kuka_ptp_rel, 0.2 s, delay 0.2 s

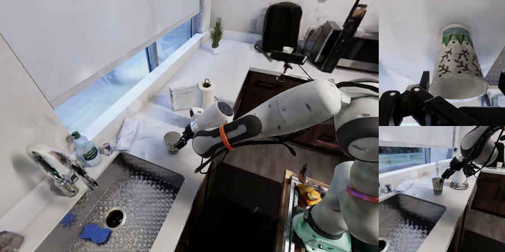R joints 6 13 -8 -127 33 175 -33, 679 -51 115, 58 1 -81, -2 100 0, 87. Camera 375 446 805, 31 -63 -71, -89 -45 0

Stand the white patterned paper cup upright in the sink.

PTP_REL {A1 -1.77, A2 2.85, A3 2.16, A4 2.08, A5 1.27, A6 1.31, A7 -1.58}
GRIP(80.8)
